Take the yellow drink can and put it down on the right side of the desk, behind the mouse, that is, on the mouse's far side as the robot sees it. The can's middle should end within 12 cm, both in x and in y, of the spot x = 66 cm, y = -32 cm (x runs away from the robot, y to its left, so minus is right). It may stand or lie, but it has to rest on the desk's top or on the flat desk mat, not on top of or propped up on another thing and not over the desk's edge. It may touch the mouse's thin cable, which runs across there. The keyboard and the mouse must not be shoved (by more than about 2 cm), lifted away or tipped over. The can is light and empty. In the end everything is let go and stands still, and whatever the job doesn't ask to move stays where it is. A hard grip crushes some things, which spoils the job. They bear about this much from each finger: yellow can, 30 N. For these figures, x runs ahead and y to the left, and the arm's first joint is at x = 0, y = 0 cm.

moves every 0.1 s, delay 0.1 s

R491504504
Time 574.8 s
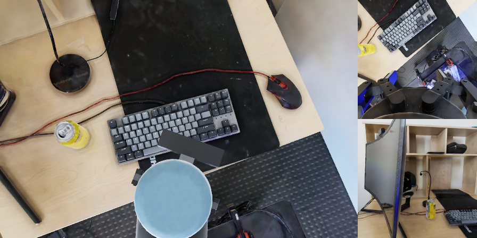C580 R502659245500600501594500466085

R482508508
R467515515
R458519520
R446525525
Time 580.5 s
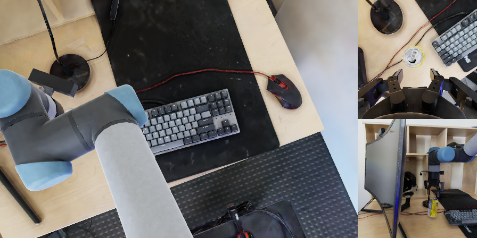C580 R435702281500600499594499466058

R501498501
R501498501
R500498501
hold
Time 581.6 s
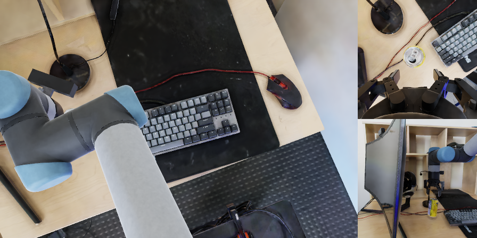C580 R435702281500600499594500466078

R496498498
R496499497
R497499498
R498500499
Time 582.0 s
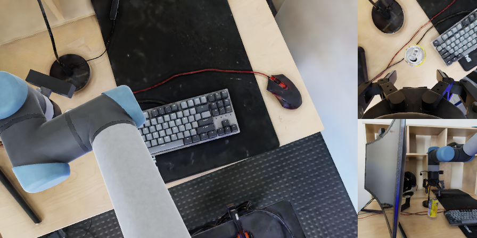C580 R434701281500600499594500466085

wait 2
R500508505496500501500
R501515510492500502500
R503525515489500504500
R504529515488500504500
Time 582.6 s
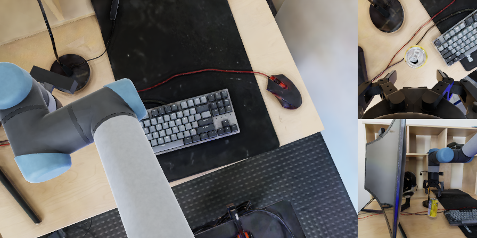C580 R434704283498600493594499466085

R503534511487500505500
R502535507487500505500
R501532501490500504500
R501528499494500502500
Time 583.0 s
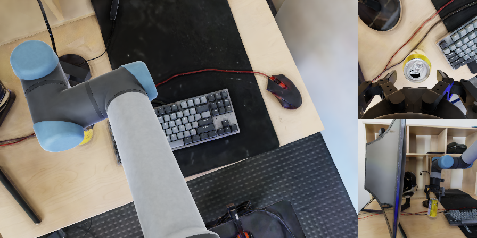C580 R434715286492597478594500466085

R500521498
R501518499
R501511499
R501507499
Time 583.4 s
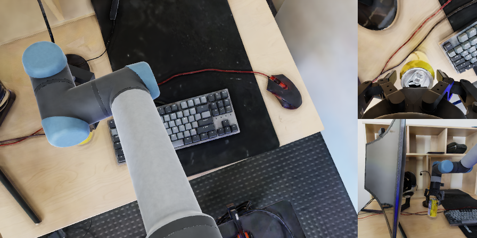C580 R434722286491596475594500466085

R501504499
R501504499
R501504499
R501504499
R501503499
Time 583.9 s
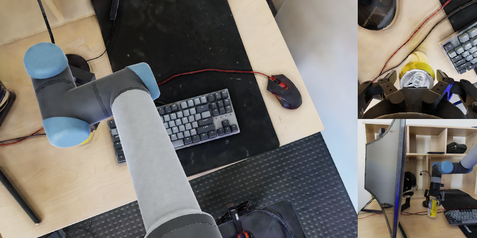C580 R434722286491596475594500466085

R501502500
hold
hold
hold
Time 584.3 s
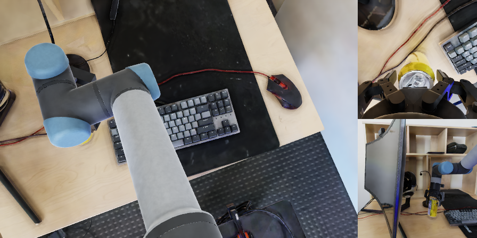C580 R434723286491596474594500466085

hold
R500500500500500500472
R500499500500500500472
R500499500500500500474
R500499500500500500489
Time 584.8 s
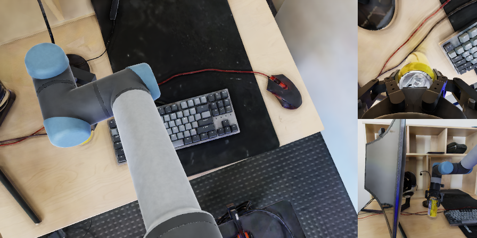C580 R434723286491596474594500466062

hold
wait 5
R500492500
R500486499
R502475500504500499500
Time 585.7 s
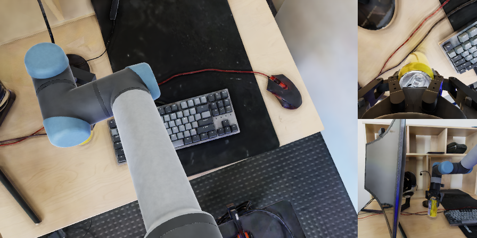C580 R434722285491596474594500466057

R503468501508500497500
R505460504512500496500
R507459505513500495500
R509463507512500496500
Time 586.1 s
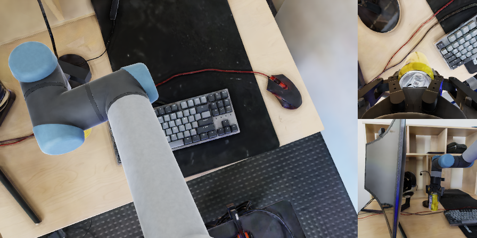C580 R436710286495599484594500466057

R509469508511500496500
R505482505506500498500
R502493501
R499500498
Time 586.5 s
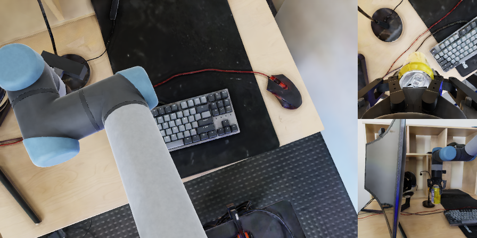C580 R439700289499600495594500466057

hold
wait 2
R510499505
R520499512
R537499522
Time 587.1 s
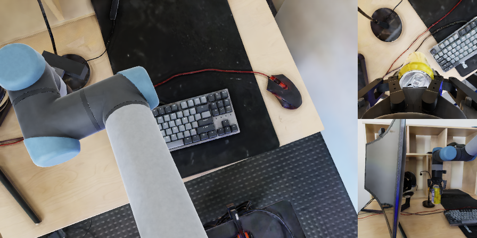C580 R441700290499600495594500466057

R547499528
R559498534
R564498537
R567498539
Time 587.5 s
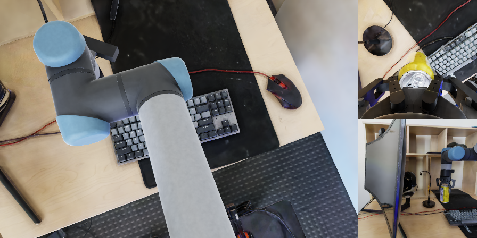C580 R458700300499600495594500466057

R567498540
R567499540
R567499540
R567499540
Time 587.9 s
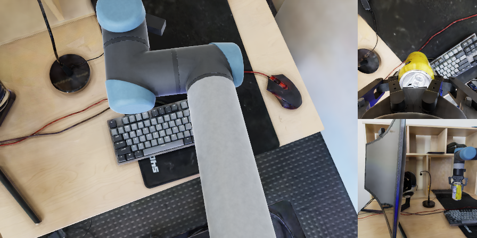C580 R482699314499600496594500466057

R567499540
R567500540
R567500540
R567501540
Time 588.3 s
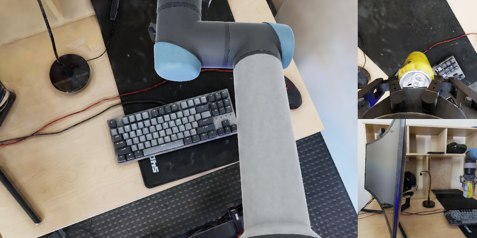C580 R506698329499600496594500466057

R566501539
R565510538
R564519537
R550535529
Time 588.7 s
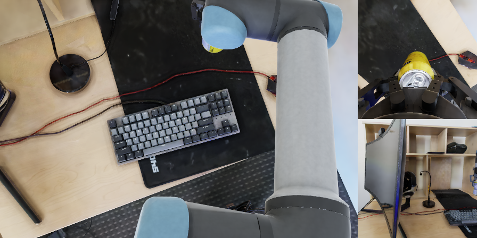C580 R530699343499600496594500466057

R536545521
R518547510
R511544506
R504534502
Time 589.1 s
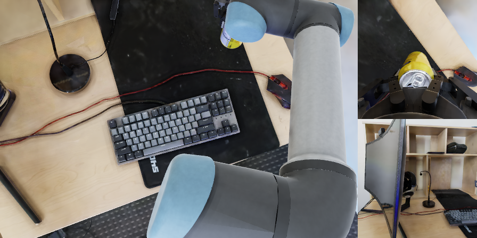C580 R541713350499600496594500466057

R503529501
R502520499
R502516499
R502510499
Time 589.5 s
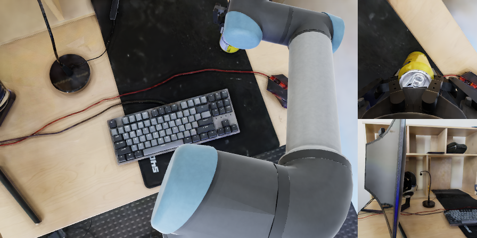C580 R542721350499600496594500466057

R502507499
R501505498
R501505498
R501503499
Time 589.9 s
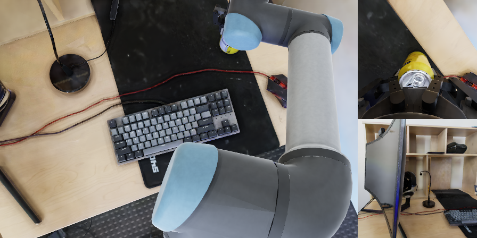C580 R542723350499600495594500466057

hold
hold
hold
hold
R500500500500500500528
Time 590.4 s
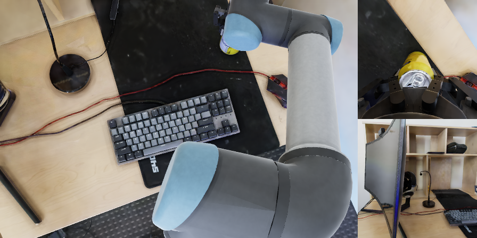C580 R542723350499600495594500466057

R500499500500500500528
R500499500500500500527
R500499500500500500515
R500492501
